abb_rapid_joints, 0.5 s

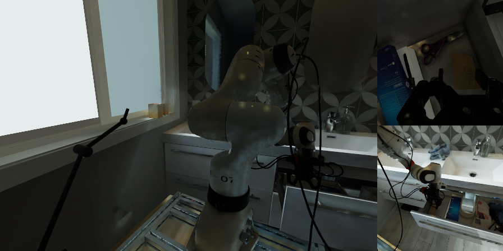R joints 3 46 -24 -113 9 135 -13, 444 -230 -181, -41 -7 -91, 18 97 -16, 60. Camera -429 -132 324, 83 52 -23, 53 -85 -1
MoveAbsJ [2.5,45.9,-24.4,-113.2,8.6,134.9,-13.2], vmax, fine, tool0;
g_MoveTo 59.5;

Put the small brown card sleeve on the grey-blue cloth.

MoveAbsJ [-13.2,45.7,-13.1,-110.0,14.8,133.8,-39.8], vmax, fine, tool0;
g_MoveTo 60.0;
